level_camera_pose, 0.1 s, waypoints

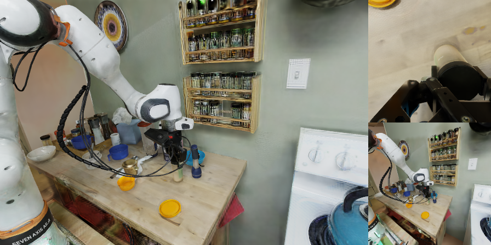R -70 458 697, 1 100 -2, -62 2 79, 49. Camera 540, -3 36 93, 100 8 0
R483614424501600498438502579049

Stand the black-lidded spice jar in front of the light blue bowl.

R483614425500600499439501579009
